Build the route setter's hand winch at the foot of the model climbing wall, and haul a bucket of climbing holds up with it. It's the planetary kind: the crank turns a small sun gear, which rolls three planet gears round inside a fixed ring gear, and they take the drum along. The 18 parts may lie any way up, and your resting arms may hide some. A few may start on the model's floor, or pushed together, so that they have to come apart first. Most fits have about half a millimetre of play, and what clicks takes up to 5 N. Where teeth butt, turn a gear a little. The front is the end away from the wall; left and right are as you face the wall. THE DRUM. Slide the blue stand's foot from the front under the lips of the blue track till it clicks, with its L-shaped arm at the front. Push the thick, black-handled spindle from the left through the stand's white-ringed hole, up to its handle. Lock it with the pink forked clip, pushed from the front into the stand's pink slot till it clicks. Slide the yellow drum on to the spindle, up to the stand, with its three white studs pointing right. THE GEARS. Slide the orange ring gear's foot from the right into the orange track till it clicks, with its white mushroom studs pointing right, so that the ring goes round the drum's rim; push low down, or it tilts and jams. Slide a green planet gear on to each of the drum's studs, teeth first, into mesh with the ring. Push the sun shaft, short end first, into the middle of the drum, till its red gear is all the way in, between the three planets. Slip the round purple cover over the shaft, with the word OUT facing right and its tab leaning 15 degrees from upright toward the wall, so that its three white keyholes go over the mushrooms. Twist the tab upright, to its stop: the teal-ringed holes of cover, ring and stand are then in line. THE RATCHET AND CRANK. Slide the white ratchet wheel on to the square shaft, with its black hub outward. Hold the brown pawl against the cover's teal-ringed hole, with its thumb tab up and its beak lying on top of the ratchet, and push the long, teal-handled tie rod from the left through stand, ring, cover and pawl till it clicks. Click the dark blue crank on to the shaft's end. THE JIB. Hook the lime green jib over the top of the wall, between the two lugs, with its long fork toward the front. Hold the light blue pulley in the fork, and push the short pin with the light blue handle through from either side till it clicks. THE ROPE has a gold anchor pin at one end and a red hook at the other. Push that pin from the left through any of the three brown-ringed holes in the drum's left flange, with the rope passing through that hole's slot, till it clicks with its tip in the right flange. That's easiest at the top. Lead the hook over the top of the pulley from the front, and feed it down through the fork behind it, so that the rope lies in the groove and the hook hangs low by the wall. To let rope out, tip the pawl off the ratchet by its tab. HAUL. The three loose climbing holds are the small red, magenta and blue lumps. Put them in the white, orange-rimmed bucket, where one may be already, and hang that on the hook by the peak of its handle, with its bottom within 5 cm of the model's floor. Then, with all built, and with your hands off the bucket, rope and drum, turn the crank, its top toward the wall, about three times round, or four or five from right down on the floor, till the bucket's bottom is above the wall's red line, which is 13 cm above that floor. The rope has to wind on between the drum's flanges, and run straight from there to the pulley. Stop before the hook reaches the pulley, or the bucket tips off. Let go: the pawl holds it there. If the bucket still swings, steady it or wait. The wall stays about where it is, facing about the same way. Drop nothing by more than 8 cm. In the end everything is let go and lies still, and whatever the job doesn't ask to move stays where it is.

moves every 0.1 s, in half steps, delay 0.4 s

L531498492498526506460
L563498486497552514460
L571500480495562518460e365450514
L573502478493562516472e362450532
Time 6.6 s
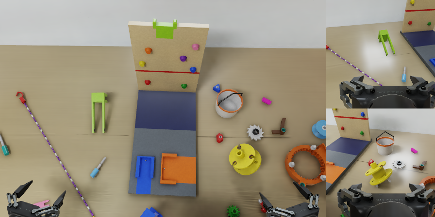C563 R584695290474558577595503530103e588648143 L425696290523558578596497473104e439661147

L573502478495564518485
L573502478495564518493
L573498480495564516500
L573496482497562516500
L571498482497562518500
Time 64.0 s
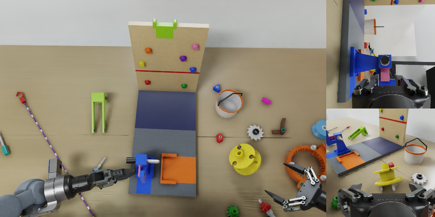C563 R585702299432549555563501577103e625643171 L484701299597498522499400497036e374634231

R502526528504484504500 L446452497547504547500
R501520524504484504500 L444452499547504547500
R501520522504486504500 L446454497545504547500
R501512514502492502500 L474468496527502526500
R504506506e505496512 L500484496508502504500
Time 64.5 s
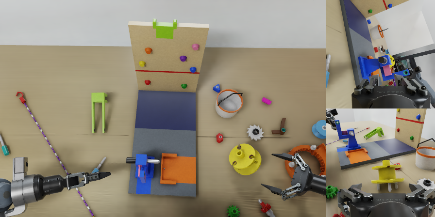C563 R583710307418543538542500591103e632648192 L464696297593525526533412465036e368616219

Re506490502 L506500494
hold
hold
hold
hold
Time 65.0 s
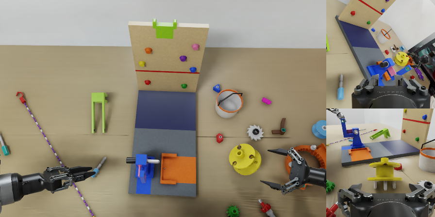C563 R583713309415541533536500593103e632652201 L457690297587538531549430449036e367603208

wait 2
R477510509
R455522519502500502500
R447522517
R455518515
R463514514
R465512510e495508512
R480506505e500500508
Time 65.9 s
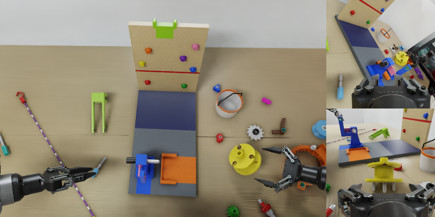C563 R576717312415540534536499593103e630655203 L457690297587538531549430448036e367603208

R492500502
R498498502500500500460
R500500500500500500460
R500500498500500500460
R498500498500500500460
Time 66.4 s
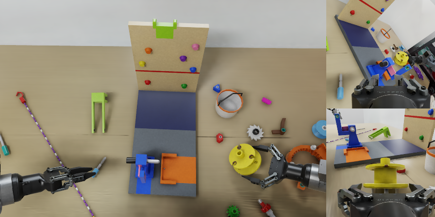C563 R570719314415540533536499593103e629658205 L457690297587538531549430448036e367603208

R498500498500500500460
hold
hold
R500476500
R500450500
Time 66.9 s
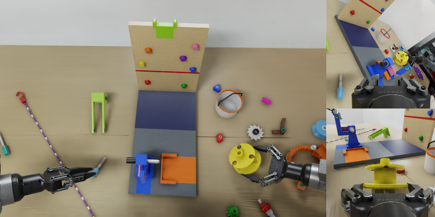C563 R570719314415540534536499593096e629657204 L457690297587538531549430448036e367603208

R500434502
R498436500
R498464500
R498488500
hold
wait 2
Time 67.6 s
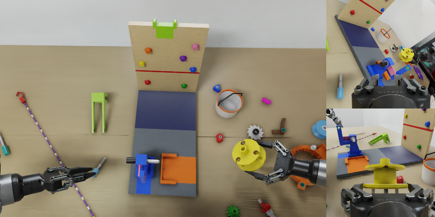C563 R571707314415540534536499593096e632652203 L457690297587538531549430448036e367603208

hold
R518466499500498494490 L498498500502500504500
R538434498501498488490 L496498500506500506500
R540400498506494470490 L496494502510500509500
R525392487505492458490 L494494502510500509500
R479404485507488448490 L494492502510502509500
R443430481509484442490 L494494504509500511500
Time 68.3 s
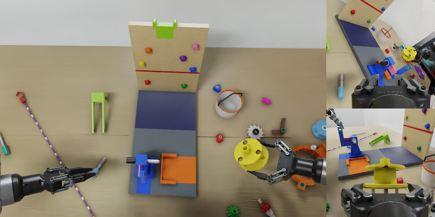C563 R573703314416543533536499593096e634647202 L456691297587539531550431448036e367602208

R403470476507484448490 L496494504510500509500
R383502481507486452490 L496494500508502508500
R385528475504486462490 L494494502508500508500
R399536476504488468490 L494494504510500509500
R403556476500492470490 L496494502510500509500
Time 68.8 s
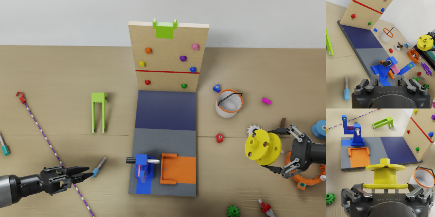C563 R570682313442575532525479595096e642617208 L455690297583544534555440442036e367599205

R387562475500490472490 L496494502509500511500
R401560478499490480490 L496494502509500511500
R417554483499492486490 L496492502510500509500
R426552492499496488490e400488626 L494494502510500509500
R420550497501496488490e384492623 L494494502510500509500
